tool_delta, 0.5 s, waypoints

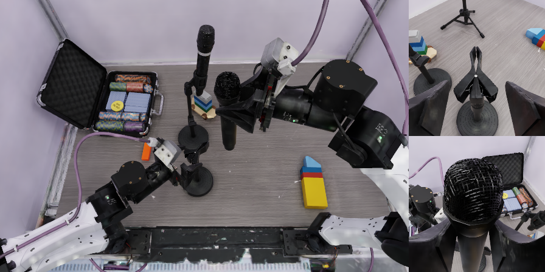R 28 449 328, -95 2 32, 32 0 95, 37. L -60 735 353, 73 11 68, 68 0 -73, 69. Camera 964, -2 87 49, 100 3 0

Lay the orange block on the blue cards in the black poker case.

R481473587513487457463 L421417442536446488501
